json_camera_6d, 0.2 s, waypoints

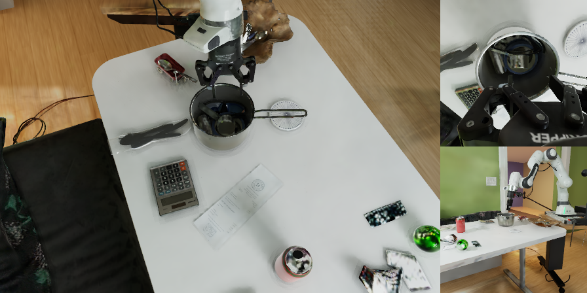R 19 -137 828, 8 63 77, 100 -6 -6, 65. Camera 823, 1 -46 -89
{"arm": {"position": [0.019, -0.137, 0.828], "rotation": [-0.007, -0.773, 0.634, 0.997, -0.055, -0.056], "gripper": 0.065}}

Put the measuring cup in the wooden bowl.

{"arm": {"position": [0.015, -0.105, 0.844], "rotation": [-0.049, -0.769, 0.637, 0.994, -0.097, -0.041], "gripper": 0.064}}
